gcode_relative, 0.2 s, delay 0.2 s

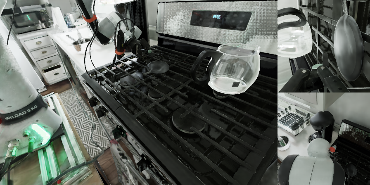R 544 -13 66, 5 -94 -33, -1 33 -94, 49. Camera 125 -504 361, 43 67 -61, 79 -61 -12

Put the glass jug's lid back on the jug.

G91 G1 X-0.3 Y1.0 Z1.1 A0.1 B-0.1 C0.1 S21.8
